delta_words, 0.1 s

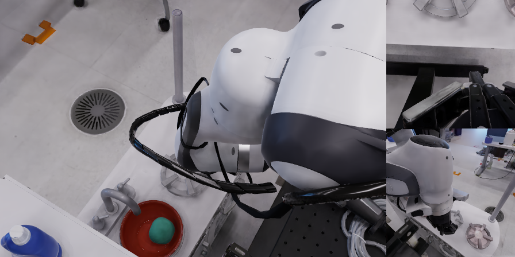R 114 957 465, 5 100 1, 45 -3 89, 0. Camera 1088, 0 86 51, 100 0 0

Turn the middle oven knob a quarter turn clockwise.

R right 6 down 59 away 3 tipnear 2 cw 2 tipright 2
